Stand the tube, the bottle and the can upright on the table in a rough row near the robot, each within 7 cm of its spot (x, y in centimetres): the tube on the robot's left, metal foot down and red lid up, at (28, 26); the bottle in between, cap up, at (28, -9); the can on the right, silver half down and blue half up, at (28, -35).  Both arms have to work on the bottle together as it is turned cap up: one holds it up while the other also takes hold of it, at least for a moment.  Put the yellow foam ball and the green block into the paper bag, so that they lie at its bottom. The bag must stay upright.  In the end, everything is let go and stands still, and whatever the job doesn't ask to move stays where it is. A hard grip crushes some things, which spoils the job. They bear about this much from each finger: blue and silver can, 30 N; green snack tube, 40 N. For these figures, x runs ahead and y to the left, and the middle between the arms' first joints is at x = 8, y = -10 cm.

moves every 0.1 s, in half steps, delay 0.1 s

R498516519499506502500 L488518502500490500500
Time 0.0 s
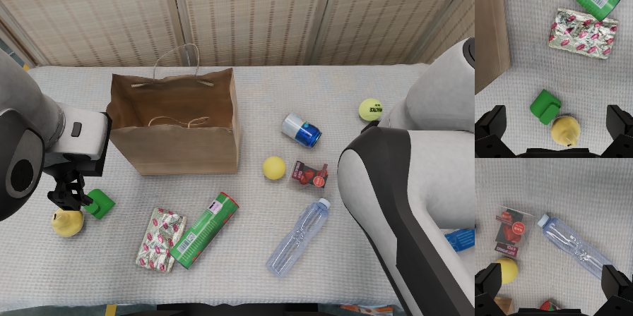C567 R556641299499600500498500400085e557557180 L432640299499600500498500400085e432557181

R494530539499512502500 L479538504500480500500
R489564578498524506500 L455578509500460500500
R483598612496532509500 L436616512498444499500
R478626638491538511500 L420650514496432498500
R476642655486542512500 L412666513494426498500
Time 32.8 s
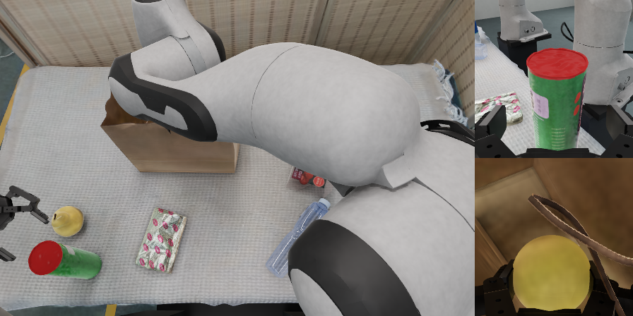C567 R467673344500599485447487416054e534566263 L391671274578534447444500417085e409566263

R501620509
R500604511
R500594511
R500576511
R500562511
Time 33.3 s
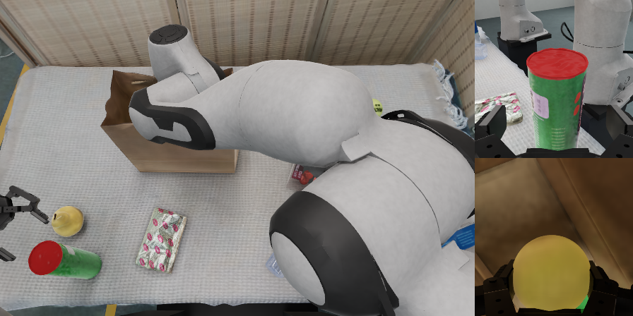C567 R468695344499599485447487416054e532573270 L391671274578534447444500417085e409566263

R502540512
R502522512
R502512512507500499490
R502508512507500499490
R502508512507500499515
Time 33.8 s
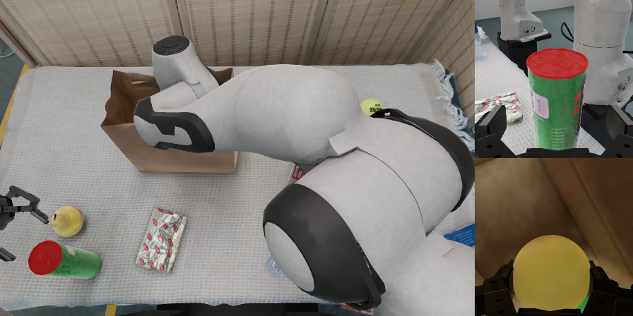C567 R467699344499599485448487416054e531575272 L391671274578534447444500417085e409566263

R502508512504500500515
R502506510504500500515
R502506505503500499505
R499480502 L512480503499498506500
R501456498 L523460501497494512500
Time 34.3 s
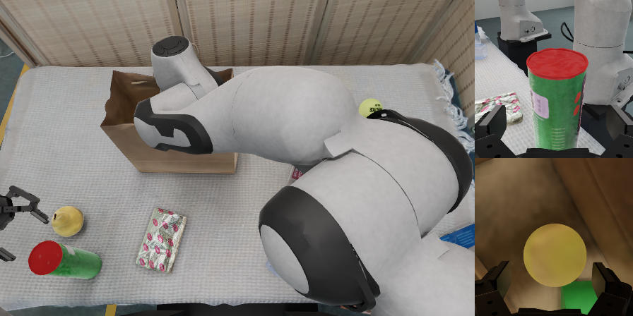C567 R468699345500599487448489415069e530575271 L391671274578534447444500417085e409565262

R501408498 L551416502495490522500
R503364499 L578374501495486533500
R504328495 L602338495494482539500
R502310490 L616318488496480544500
R500308485 L620314477496480546500
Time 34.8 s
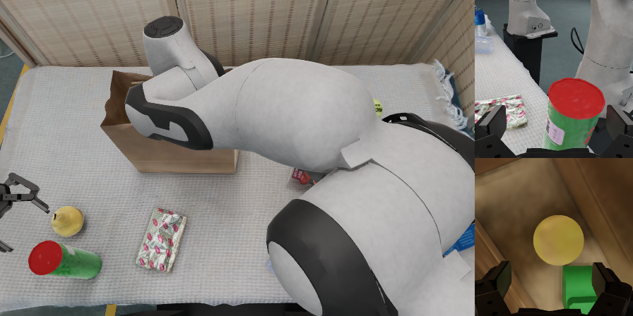C567 R468681348501600490448492415069e532569266 L400654279575543450451486414085e416556245

R497314481492502503500 L618322468496480546500
R496322479492500503500 L622344463495480548500
R495326481491500505500 L626368464493480547500
R500326478491498505516 L641404469493480547500
R506324476491496505516 L657430473492476544500
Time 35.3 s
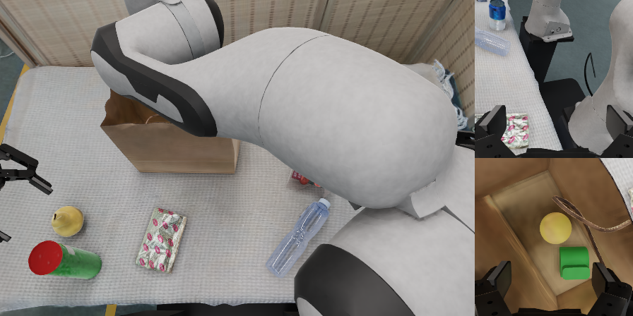C567 R469651348502600491447493416070e536562257 L418626278567560457466473410085e424549209

R551360461494490508514 L675464477494474545500
R594394447495486511500 L684492481495470543500
R642434432496482514500 L689508480496468544500
R675458416499480513500 L688514478498466545500
R689470404501478513500 L683516478498466545500
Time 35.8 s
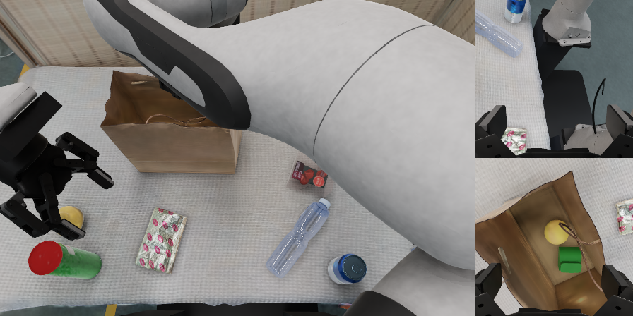C567 R480630345499600492452493413085e542555246 L451618278556573462486463408085e431554188

R686474399505478515500 L679514478501464544500
R679474396508478517500 L675516483504462543500
R675476396510478517500 L671516486504460541500
R669476398510478517500 L658534487505460539500
R666478401510478517500 L645548490505460539500
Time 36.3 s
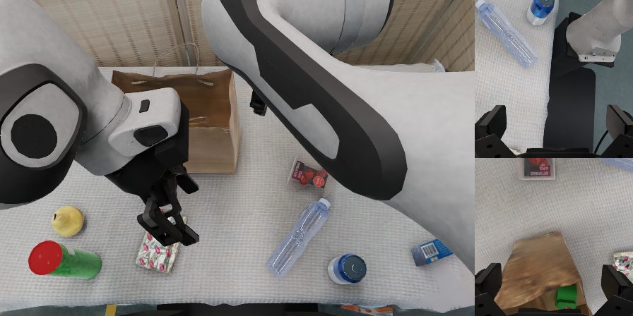C567 R520624332494600495465493407085e555549220 L490620276541586472515463409085e438558179

R662478406511478515500 L624580494508458538500
R658478409513476516500 L607606498509458536500
R650478414511478515500 L589638501509456534500
R642480417512478514500 L575664503508456532500
R614484427509482510500 L565680506506454531500
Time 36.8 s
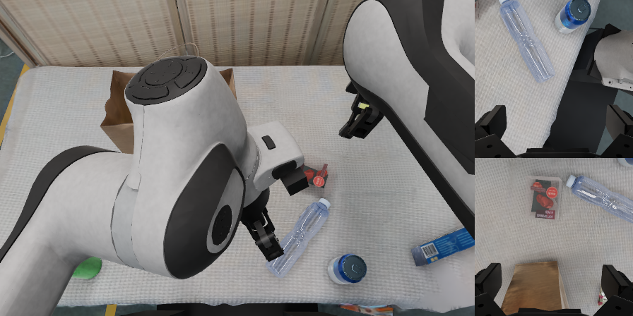C567 R552620320486599501477498403085e561550200 L513637275527595486542475413085e445560178

R586486435506484507500 L560686508506454531500
R545492450501488503500 L559686510506456531500
R516496463499490502500 L563682511507456529500
R499498471498492499500 L561670511504458526500
R493500475496492498500 L561658511502460525500
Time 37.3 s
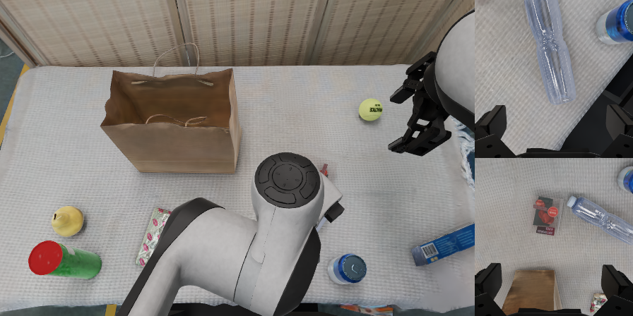C567 R563618315483598504480501402085e563552192 L524666275512599497563490423085e456559185

R495498476496492498500 L549624512502468520500
R495498476498492499500 L541596515502474516500
R496496479 L522558516502482512500
R496496483 L501532513501488509500
R498496488 L486518512501490507500
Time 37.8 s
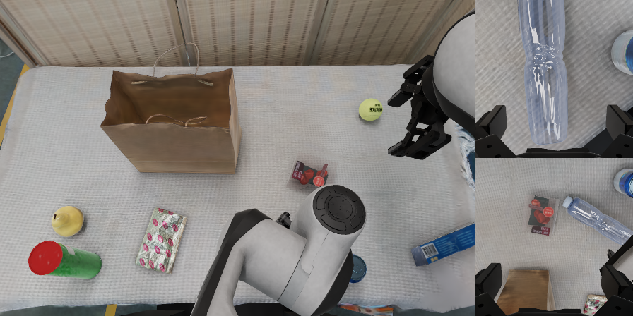C567 R562618313483598503484500401085e563552192 L535686275503600499574497433085e470560197

R501498494 L481514509503492508500
L477516508503492508500
L477516508503492508500
R501502503 L478516506501494507500
R500502504 L481516505502496505500
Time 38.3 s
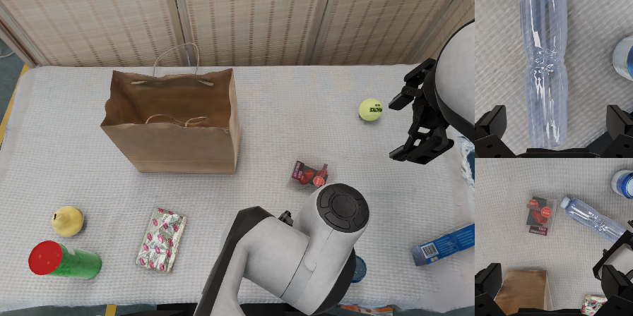C567 R562618312483599503484500401085e563553190 L535686276502600500576498435085e471560198

R500500504 L486512503
R500500504 L492506503
R500500504
R500500504
R500500504
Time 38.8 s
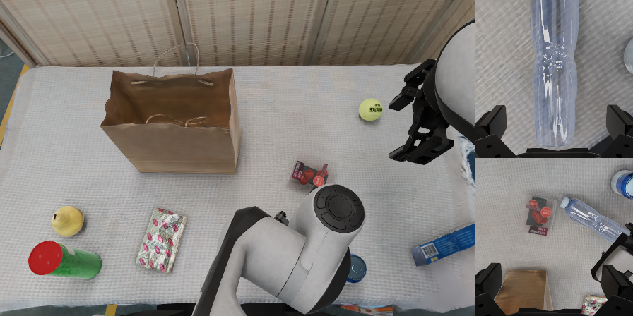C567 R563618312483599503484500401085e563553190 L533688276500600500577500436085e471561199

R500500504
R500500504
R500500504
R500500504
R500500504
R500500504
R500500504
R500500504
R500500504
R500500504
R500500504
R500500504
R500500504
R500498504
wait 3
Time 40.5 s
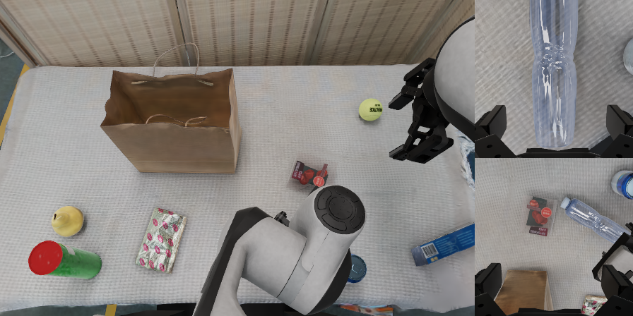C567 R563618312483599503484500401085e563553190 L533688276500600500577500436085e471561199

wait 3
L499518497
L497538497
L497572497
L494604499
L490612502
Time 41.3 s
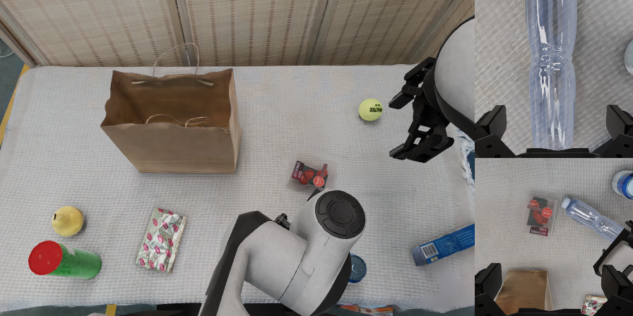C567 R563618313483599503484500401085e563553191 L534694275501600501577500436085e475563199

L488606508
L493584510
L505562509
L514542508
L519530506
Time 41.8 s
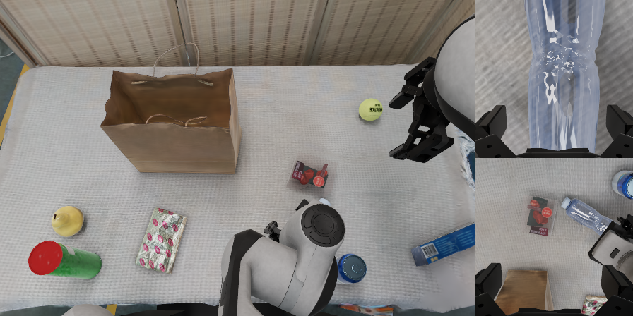C567 R563618313483599503484500401085e563553191 L530709276498600501577503437085e485570200

L518518503498502495500
L516510503498502495500
L516506503496502494500
L516504503497502492500
L516504503496500494460
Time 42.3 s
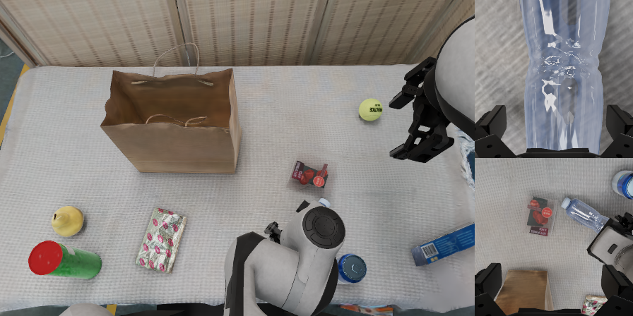C567 R563618313483599503484500401085e563553191 L530711276497600502577503436085e487572200

L514504502496500494460
L513504501498500495460
L508502501497502497460
L504478500499502497460
L502456496499500497460
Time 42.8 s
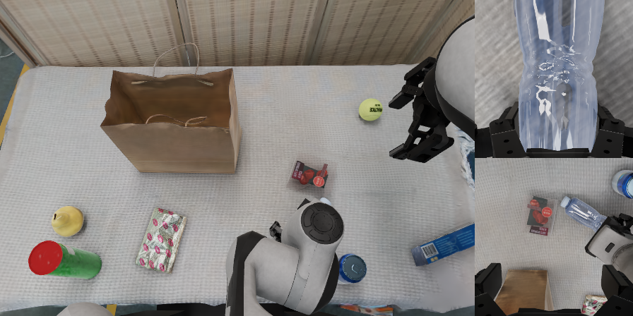C567 R563618313483598503484500401085e563553191 L532711277500600500577500436054e487571201

L494428499499508491460
L484406497497516486490
L468410493494528473490
L451424488490538463490
R481512488 L440448483488542456490
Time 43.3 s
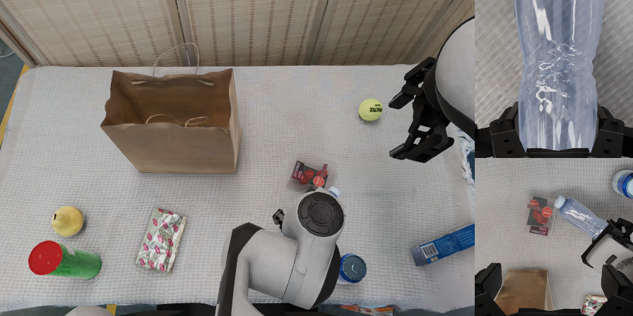C567 R563618313483598503484500401085e563553190 L533700283507600506571499429054e481567202

R464522478 L438462478485542453490
R426546453 L446470473486542451490
R394564431 L456472475488540451490
R369576410 L464470478491538450490
R358580394503504497500 L467470480494536452490
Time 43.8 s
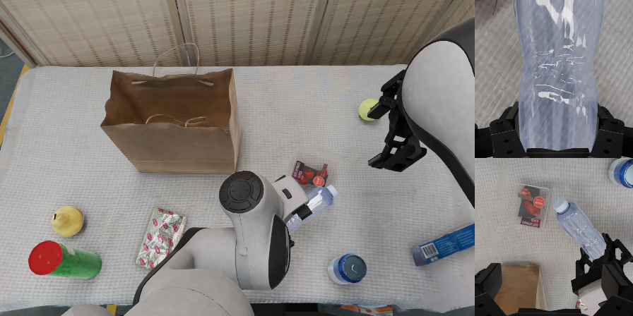C567 R553624309481598500486498401085e563553188 L523693287531595501547486413054e461554220

R367578394504506495500 L468470482499536452490
R381574397506506496500 L468470484500538450490
R410560416506506496500 L466468483504538445490
R432548434506506496500 L466466483505540441490
R464528457506506496500 L465464485508540434490
